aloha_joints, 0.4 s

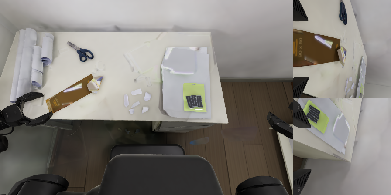R joints 25 -21 -75 -153 0 74 95, 269 -454 219, 76 31 -57, 37 -93 -1, 90. L joints 26 54 25 -69 41 -17 -80, 339 474 36, 54 -75 -37, -81 -58 1, 108. Camera 147 9 724, 30 0 -95, 1 -100 0
[0.452, 0.946, 0.439, -1.213, 0.723, -0.294, -1.401, 1.00, 0.430, -0.358, -1.315, -2.664, 0.001, 1.283, 1.660, 0.83]

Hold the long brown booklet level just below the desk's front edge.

[0.416, 0.937, 0.403, -1.185, 0.709, -0.310, -1.398, 1.00, 0.470, -0.369, -1.349, -2.661, -0.114, 1.277, 1.576, 0.20]
